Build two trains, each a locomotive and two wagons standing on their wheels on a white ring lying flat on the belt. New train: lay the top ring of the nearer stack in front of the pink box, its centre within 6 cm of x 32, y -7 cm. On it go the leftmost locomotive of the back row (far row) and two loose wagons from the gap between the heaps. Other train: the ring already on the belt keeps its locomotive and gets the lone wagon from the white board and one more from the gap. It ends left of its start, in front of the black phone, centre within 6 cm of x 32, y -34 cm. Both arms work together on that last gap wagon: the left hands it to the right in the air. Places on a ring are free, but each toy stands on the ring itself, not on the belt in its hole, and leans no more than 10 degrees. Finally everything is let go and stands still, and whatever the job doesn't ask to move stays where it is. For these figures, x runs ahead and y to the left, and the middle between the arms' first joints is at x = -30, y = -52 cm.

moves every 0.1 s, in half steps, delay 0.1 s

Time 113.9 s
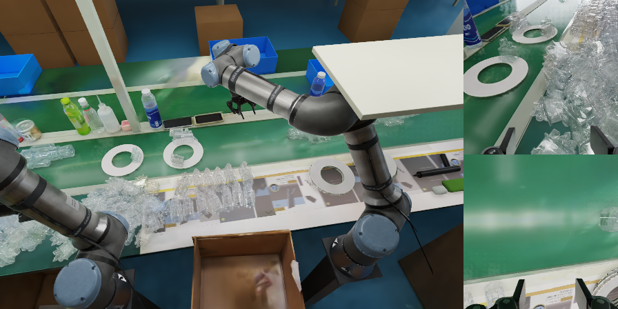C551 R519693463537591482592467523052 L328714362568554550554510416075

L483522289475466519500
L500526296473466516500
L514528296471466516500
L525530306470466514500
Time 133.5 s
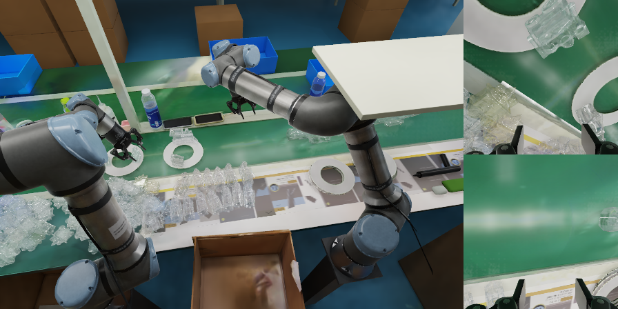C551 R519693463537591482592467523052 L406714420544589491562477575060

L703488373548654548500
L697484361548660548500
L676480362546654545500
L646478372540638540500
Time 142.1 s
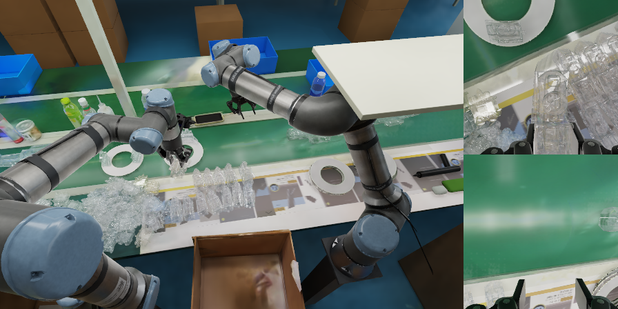C551 R519693463537591482592467523052 L447696396500600500597500476037

hold
L499498506500498500490
L491496517500490500490
L481494536500478500490
L465494557500460500490
L447492581500444500490
L430492603500428500490
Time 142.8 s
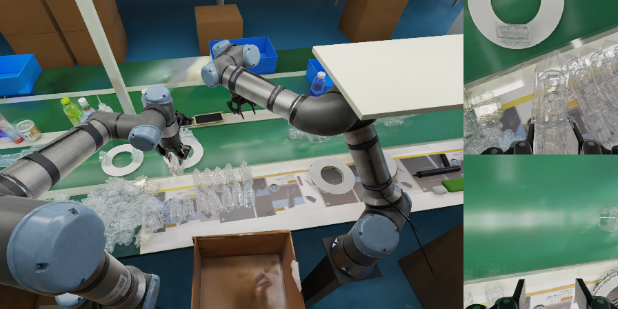C551 R519693463537591482592467523052 L444695401500600500599500487037

L411492620500414500490
L393494634500402500490
L374496643500392500490
L357498648500384500490
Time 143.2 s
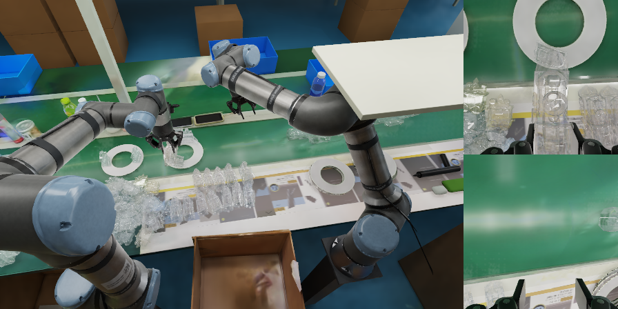C551 R519693463537591482592467523052 L433694416500600500597500523037

L340502650500380500490
L329506646500376500490
L319510641500376500490
L313512632500378500490
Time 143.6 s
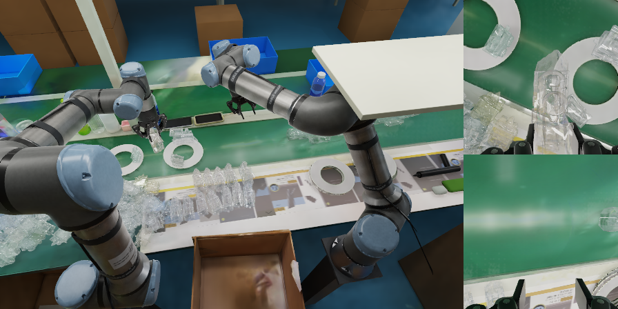C551 R519693463537591482592467523052 L414694434500600500574500567037

L310516619500382500490
L314518606500388500490
L323520591500396500490
L337520577500406500490
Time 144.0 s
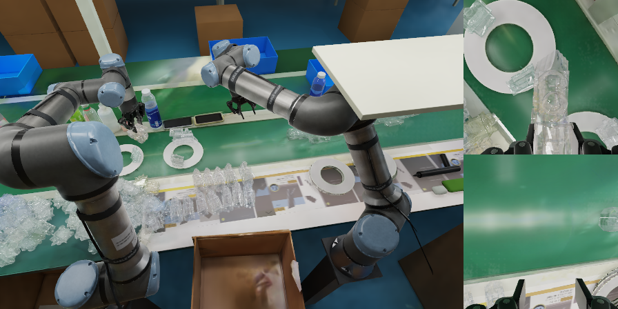C551 R519693463537591482592467523052 L392696448500600500534500594037

L355518561500418500490
L382516547500434498490
L412514531500452498490
L444510520500470498490
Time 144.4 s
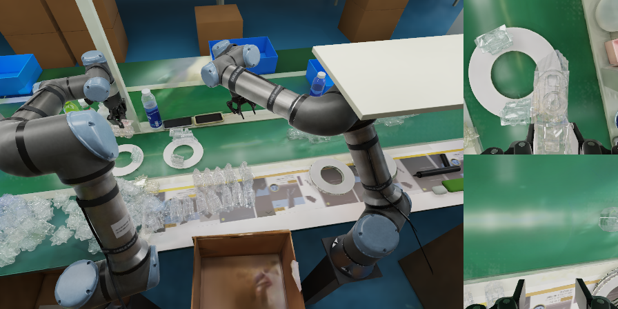C551 R519693463537591482592467523052 L376698455500600500502500600037

L468506511500482500490
L485504506500492500490
L493502503
L498502502
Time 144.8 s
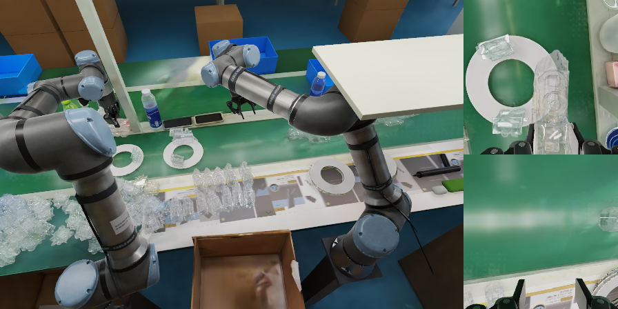C551 R519693463537591482592467523052 L372698456500600500495500600037

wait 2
L499530504
L497592506
L500652502
L500668498
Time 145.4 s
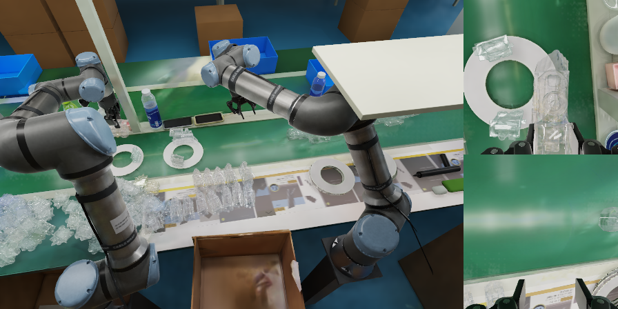C551 R519693463537591482592467523052 L371704457500600500495500600037

L503636494
L503590494
L503550494
L503526496
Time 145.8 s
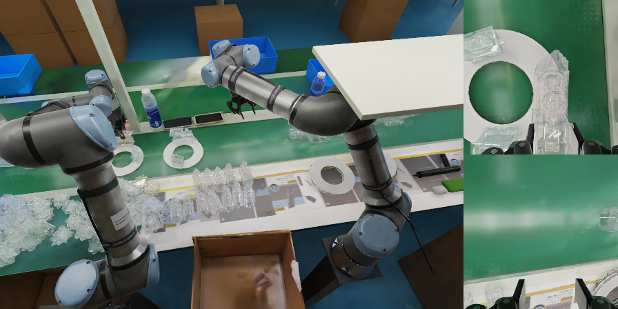C551 R519693463537591482592467523052 L371720457500600500495500600037

L503512496
L500506498
hold
hold
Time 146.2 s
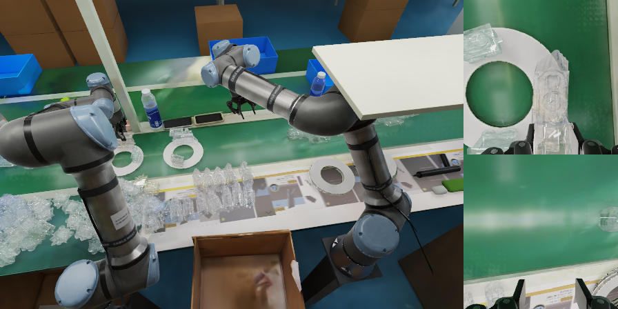C551 R519693463537591482592467523052 L372721456500600500495500600037

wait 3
L500500500
L500502500
L500504500
L500506500
L500508500
L500510500
L500510500
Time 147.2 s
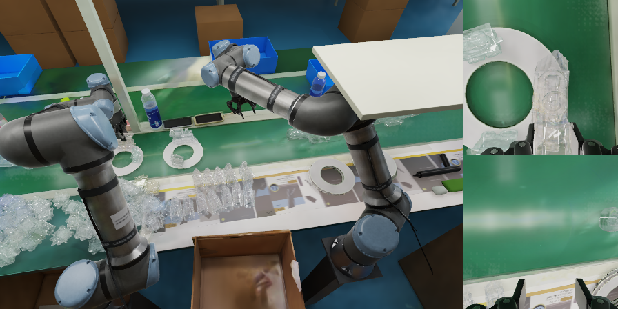C551 R519693463537591482592467523052 L372722456500600500495500600037

L500510500
L500510500
L500510500
L500510500
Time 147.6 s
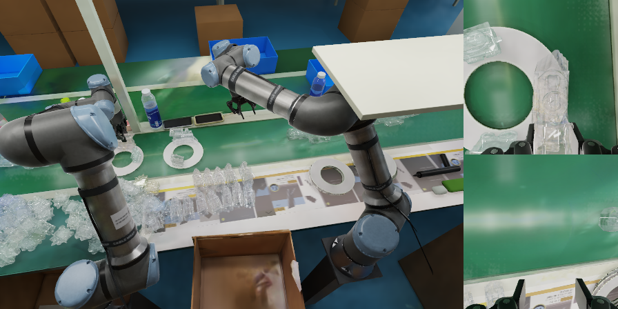C551 R519693463537591482592467523052 L372723456500600500495500600037

L500510500
L500510500
L500510500
L500510500
